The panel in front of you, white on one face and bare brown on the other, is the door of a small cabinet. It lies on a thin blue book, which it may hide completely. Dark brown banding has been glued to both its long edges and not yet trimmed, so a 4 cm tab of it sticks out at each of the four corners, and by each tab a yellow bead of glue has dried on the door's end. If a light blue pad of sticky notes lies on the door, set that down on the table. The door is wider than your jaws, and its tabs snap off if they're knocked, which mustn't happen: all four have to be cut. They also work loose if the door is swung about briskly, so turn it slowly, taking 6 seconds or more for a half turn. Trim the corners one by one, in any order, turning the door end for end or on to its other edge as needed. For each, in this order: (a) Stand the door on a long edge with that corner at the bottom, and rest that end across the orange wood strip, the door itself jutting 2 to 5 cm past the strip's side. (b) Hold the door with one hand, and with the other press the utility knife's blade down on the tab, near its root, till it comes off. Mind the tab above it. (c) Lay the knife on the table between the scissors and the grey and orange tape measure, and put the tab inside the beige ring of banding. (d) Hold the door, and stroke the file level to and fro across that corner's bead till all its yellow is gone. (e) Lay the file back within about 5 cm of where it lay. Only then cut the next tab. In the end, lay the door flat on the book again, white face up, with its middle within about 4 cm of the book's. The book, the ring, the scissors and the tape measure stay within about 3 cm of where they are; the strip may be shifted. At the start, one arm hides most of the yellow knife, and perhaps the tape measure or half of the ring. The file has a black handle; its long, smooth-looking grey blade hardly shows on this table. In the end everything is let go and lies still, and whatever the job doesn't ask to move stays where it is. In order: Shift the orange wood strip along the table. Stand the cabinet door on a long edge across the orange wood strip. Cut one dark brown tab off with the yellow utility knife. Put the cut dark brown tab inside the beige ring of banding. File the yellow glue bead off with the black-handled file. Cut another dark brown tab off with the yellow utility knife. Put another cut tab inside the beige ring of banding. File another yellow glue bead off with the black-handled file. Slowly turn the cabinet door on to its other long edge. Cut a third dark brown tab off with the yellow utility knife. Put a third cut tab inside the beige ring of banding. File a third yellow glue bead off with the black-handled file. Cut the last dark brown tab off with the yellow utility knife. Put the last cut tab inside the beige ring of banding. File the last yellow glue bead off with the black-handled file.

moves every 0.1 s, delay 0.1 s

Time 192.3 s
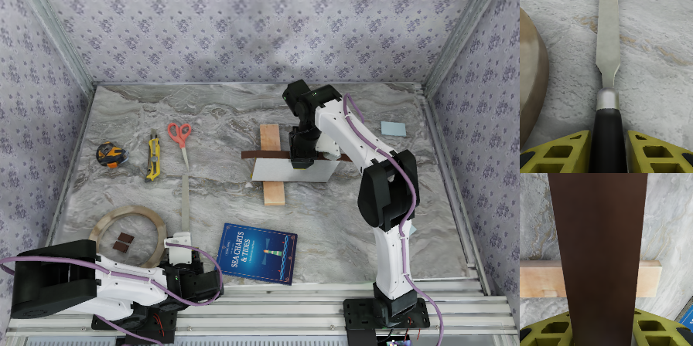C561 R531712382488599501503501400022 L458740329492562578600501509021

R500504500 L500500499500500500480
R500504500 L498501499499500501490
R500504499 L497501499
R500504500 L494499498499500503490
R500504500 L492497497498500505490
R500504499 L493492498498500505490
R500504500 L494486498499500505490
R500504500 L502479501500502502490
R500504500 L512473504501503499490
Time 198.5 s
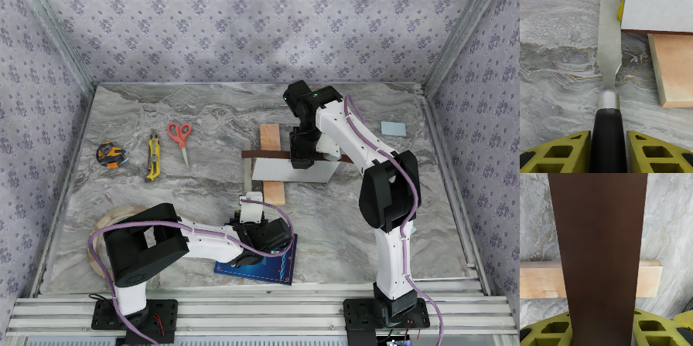C561 R531712381488599502501502400022 L500733354494560580600507502020

R497509497498498498490 L521496517497508494490
R497509496498498498490 L519496518497508494490
R497509496498497498490 L512498513497508494490
R497509496498497498490 L506500509498508494490
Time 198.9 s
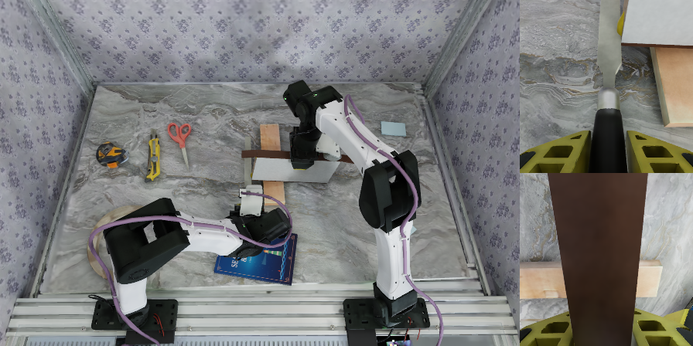C561 R531712382488599502501502400022 L499733359495561579600507501020

R497509496498497498490 L503502497498508494490
R497509496498497498490 L499503485498508495490
R497509497498498498490 L500502473497507496490
R497509496498498498490 L503498465497506497490
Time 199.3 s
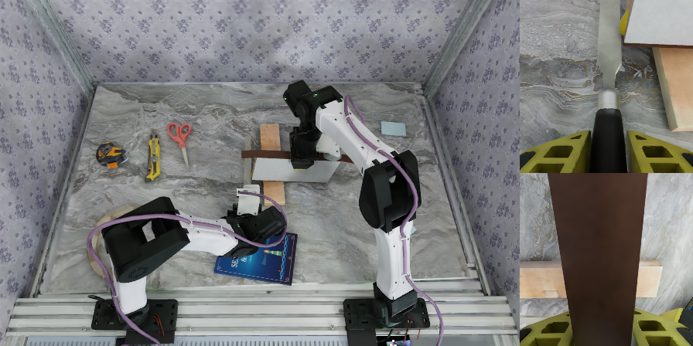C561 R531712382488599502502502400022 L498735357498561579600505498020

R497509496498498498490 L513495471498504496490
R497509496498498498490 L514495480498501497490
R498509496498498498490 L511493494
R497509496498498498490 L510493504
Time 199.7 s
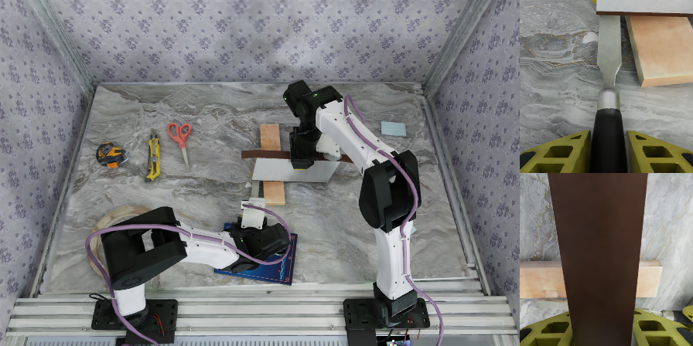C561 R531712382488599502502502400022 L503735349504562578600502493020

R497509496498499498490 L508493511
R498509496497499498490 L507493516
R498509496497499498490 L505493519
R497509496498498498490 L505493522
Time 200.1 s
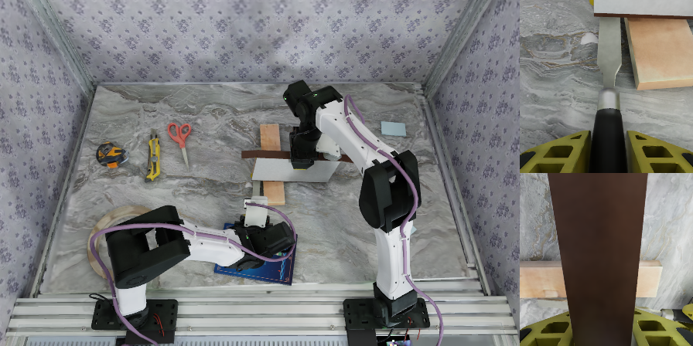C561 R531712382488599502502502400022 L504734351502563577600503495020

R497509496498499498490 L505493523
R498509496498499498490 L505492524
R498509496497499498490 L501492522501502498490
R498509496497499498490 L496492520501502498490
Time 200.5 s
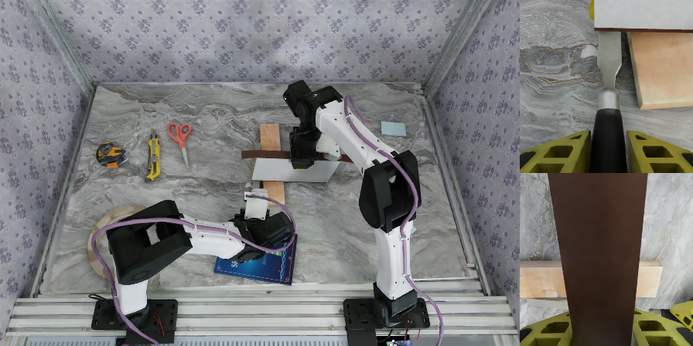C561 R531712382488599502502502400022 L504734356501564577600504495020

R498509496497499498490 L490493511502502498490
R498509496497498498490 L485493502502502498490
R498509496498499498490 L485494486502502498490
R498509496498499498490 L487493474
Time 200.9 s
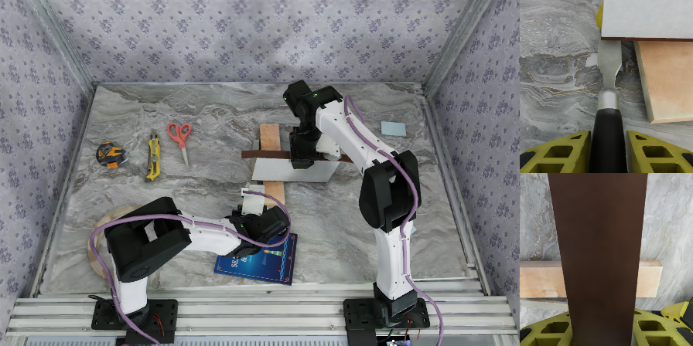C561 R531712382488599502502502400022 L502735357502563577600503495020

R498509496498499498490 L497491474
R498509496497499498490 L506492474
R498509496498499498490 L508493486
R498509496498499498490 L511492497
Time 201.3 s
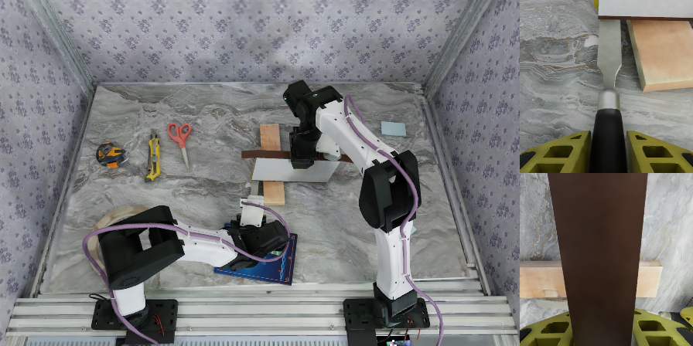C561 R531712382488599502502502400022 L503734349504562578600502493020

R498509496497499498490 L510492507
R498509496497499498490 L509492512
R498509496498499498490 L506492516
R498509496498499498490 L506492520
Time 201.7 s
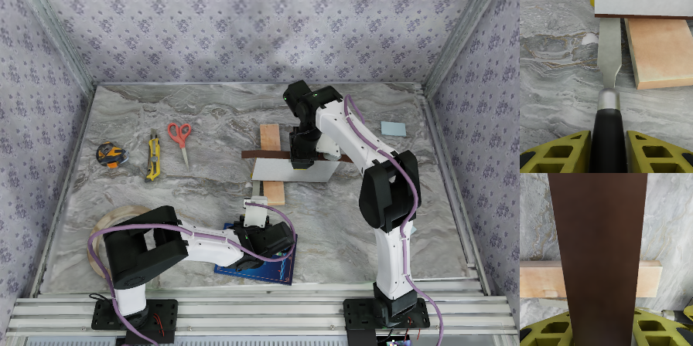C561 R531712382488599502502502400022 L504734350502563577600503495020

R498509496497499498490 L506491523
R498509496498499498490 L506491524
R498509497498499498490 L504491524501502497490
R498509496497499498490 L502491523502502497490
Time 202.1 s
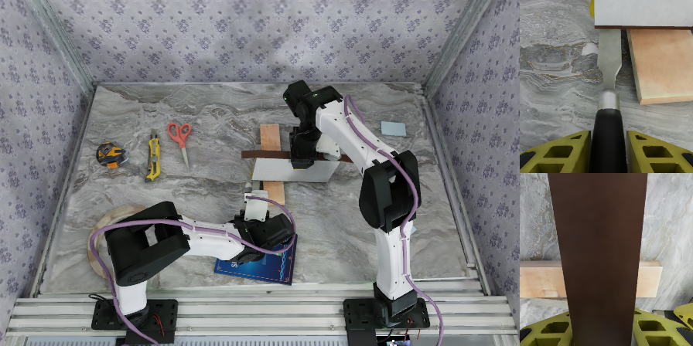C561 R531712382488599502502502400022 L504734354501564577600504495020

R498509496498499498490 L492491519502502497490
R498509496498499498490 L483492514502501497490
R498509496497499498490 L472492511502501497490
R498509496498499498490 L462491507
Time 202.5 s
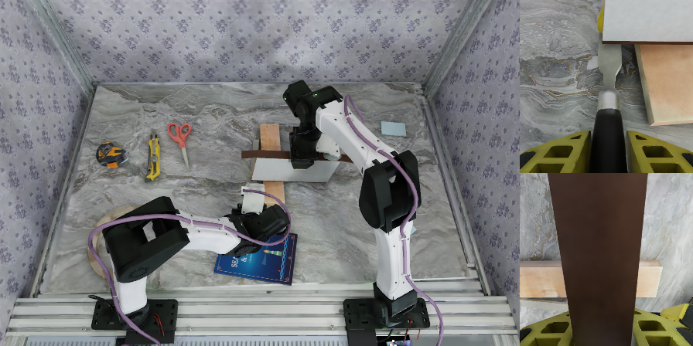C561 R531712382488599502502502400022 L500734359501563578600503496020

R498508497498499498490 L459485508501503498490
R498507497497499498490 L462482511500504498490
R498507498498499498490 L472484511499505498490
R499506498498499498490 L481485514499506498490
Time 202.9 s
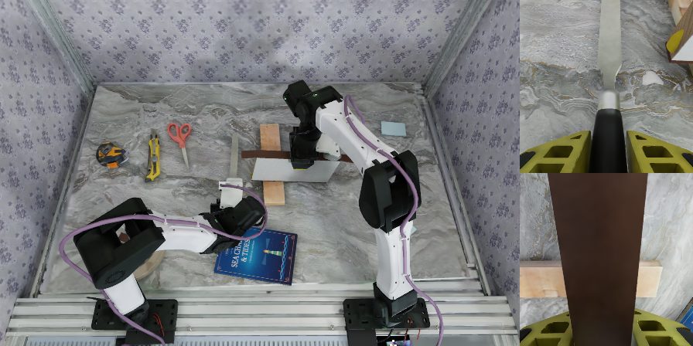C561 R531712382488599502502502400022 L487731362498562579600503499020

R499506498498499498490 L489489515498507498490
R499506499498499498490 L491491514498507498490
R499506499498499498490 L494490513498507498490
R499506499497499498490 L498488511499507497490
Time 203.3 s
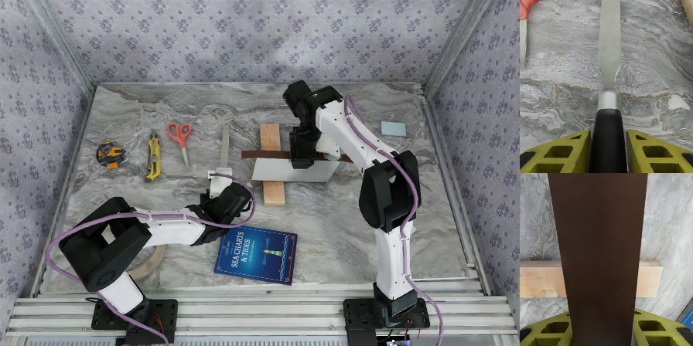C561 R531712382488599502502502400022 L481728368498563578600505500020

R499505499498499498490 L502487508500507497490
R499505499498499498490 L504486508500506496490
R499505499498499498490 L505485510501506495490
R499504499498499498490 L505483512501505495490
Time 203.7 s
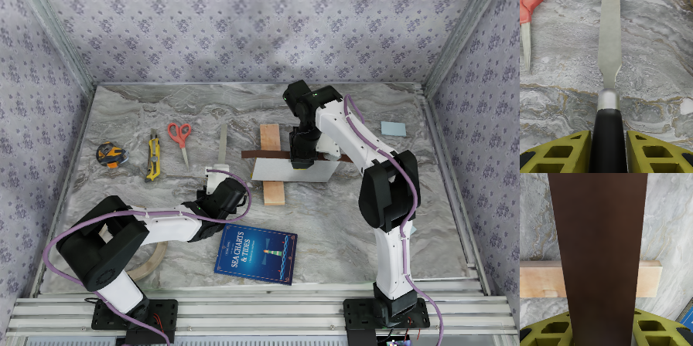C561 R531712382488599502502502400022 L479728370498564577600506498020

R499504500498499498490 L504483512501505495490
R500504500498499498490 L505483512501505495490
R500504500 L505485509501505496490
R500504500 L505487506501505496490
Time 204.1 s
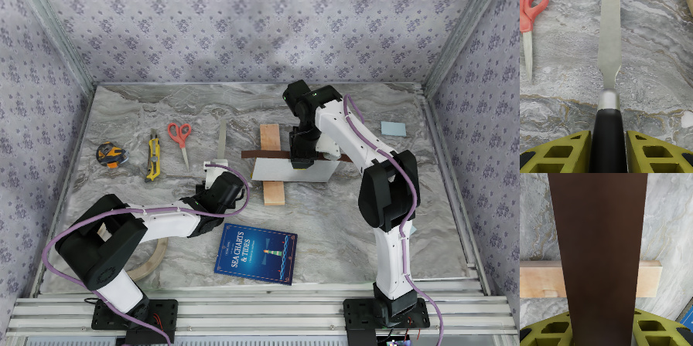C561 R531712382488599501503502400022 L479726373498563578600505498020

R500504500 L506489504500506496490
R500504500 L505490503500505496490
R500504500 L505489503500505496490
R500504500 L505489503500505496490
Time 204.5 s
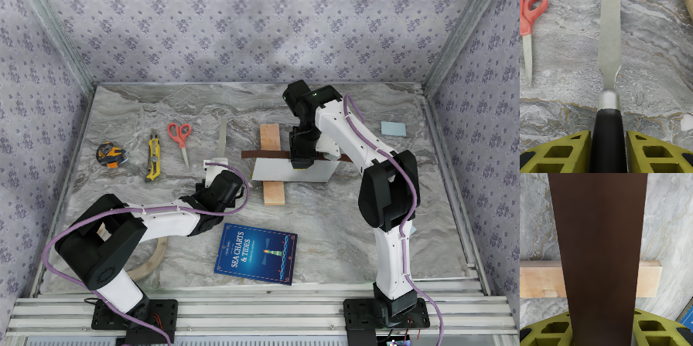C561 R531712382488599501503502400022 L479726373499563577600505498020

R500504500 L505490503501504497490
R500504500 L504492502501503498490
R500504500 L503497501
R500504500 L502499500
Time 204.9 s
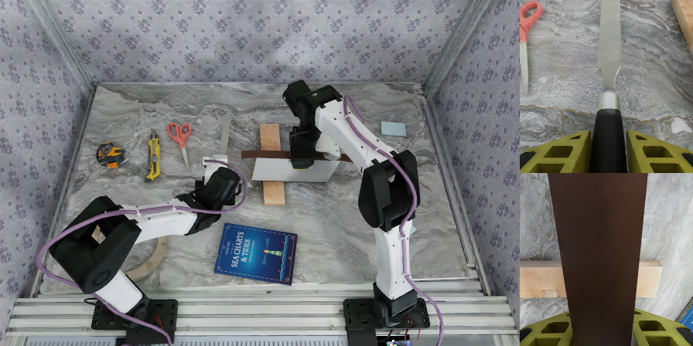C561 R531712382488599501503502400022 L480724374504563578600502494020

R500504500
R500504500
R500504500
R500504500
R499505500 L504501497
R499506501 L508504494
R499506502 L518509485
R498507502 L526514478
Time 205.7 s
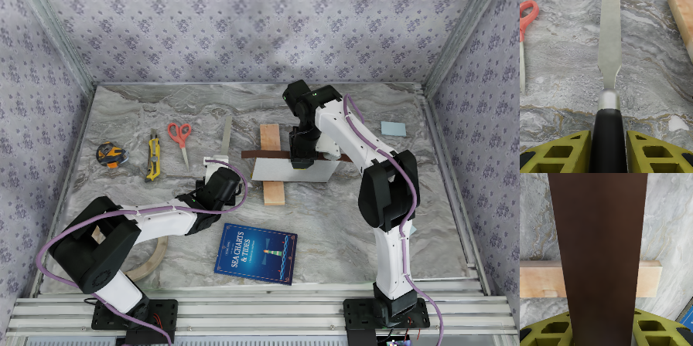C561 R531712382488599501503502400022 L482724373505563577600502492020

R498508503 L530520473
R498509503 L527526472500496501490
R498509503 L520527477499494502490
R498509503 L517523481500494502490
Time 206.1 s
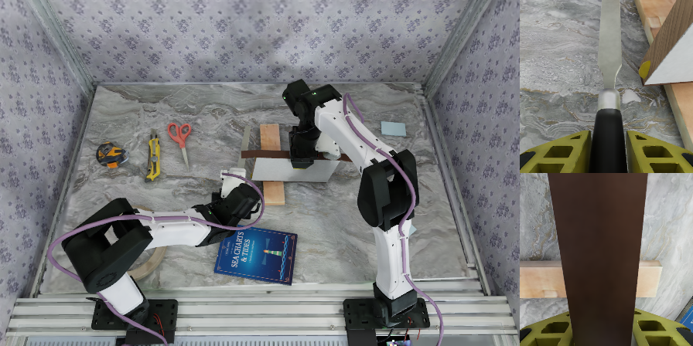C561 R531712382489599501503501400022 L494728363510563577599499487020

R498509503 L513516489501493502490
R498509503 L510514494500493504490
R498509503 L517512494499496503490
R498509503 L523511493498498503490
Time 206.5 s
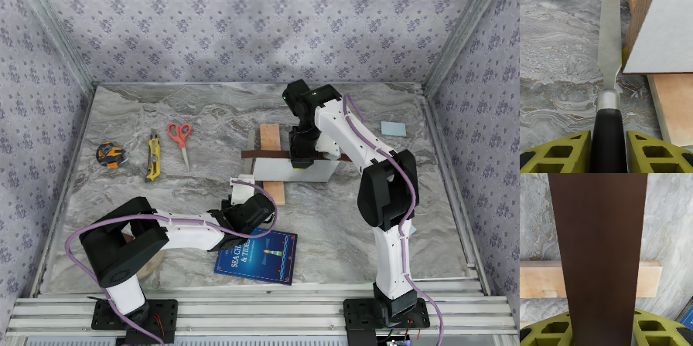C561 R531712382489599501503501400022 L498728363505561579600500494020

R498509503 L523513486497501503490
R498509503 L523514480497503502490
R498509503 L521515474496504500490
R498509503 L519516470496505500490
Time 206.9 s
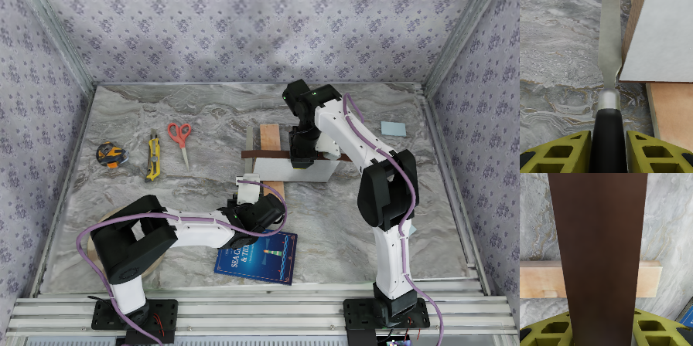C561 R531712382489599501503501400022 L500727363499559581600503500020

R498509503 L519516468495506500490
R498509503 L519516466495507500490
R498509503 L518516464495507499490
R498509503 L518516463494508499490
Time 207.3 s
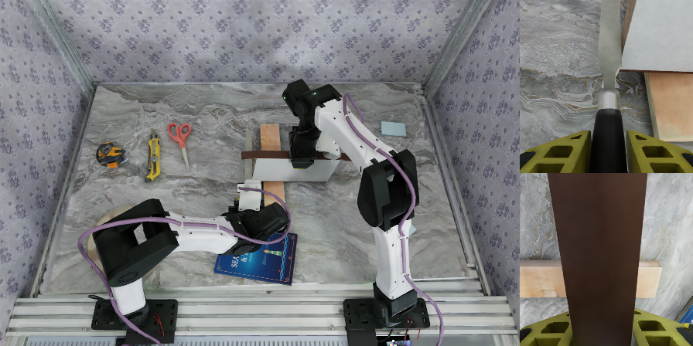C561 R531711382489599501505501400022 L500727358497558582600503502020

R497509503 L512517464494508499490
R497509503 L506518466494509499490
R497509503 L497518471493509500490
R497509503 L490518477493508499490
